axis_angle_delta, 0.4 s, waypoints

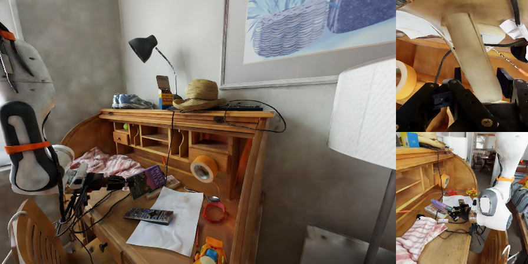R 553 -5 81, 88 -34 -32, 30 94 -19, 49. Camera 318 -598 435, 77 61 -19, 62 -79 1

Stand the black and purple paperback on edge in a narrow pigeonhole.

position: 0.3 -0.5 0.7; rotation: 0.27 0.59 -0.76 12.5; gripper: 4.8
